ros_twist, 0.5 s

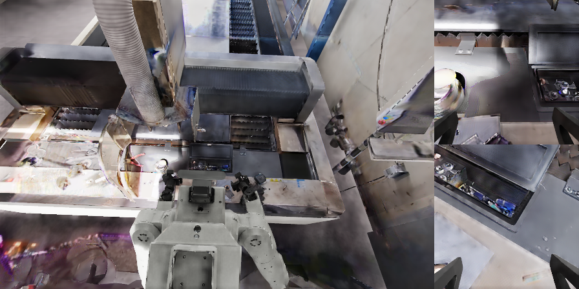R 423 -209 195, 75 34 -57, 50 -86 14, 83. L 442 243 216, 93 -2 -36, -1 -100 2, 89. Camera -158 -48 1492, 56 -1 -83, 3 -100 3

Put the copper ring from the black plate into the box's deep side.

right_twist: {linear: {x: -0.043, y: 0.062, z: -0.032}, angular: {x: -0.29, y: 0.32, z: 0.80}}
right_gripper: {position: 0.081}
left_twist: {linear: {x: 0.000, y: 0.000, z: 0.000}, angular: {x: 0.00, y: 0.00, z: 0.00}}
left_gripper: {position: 0.089}
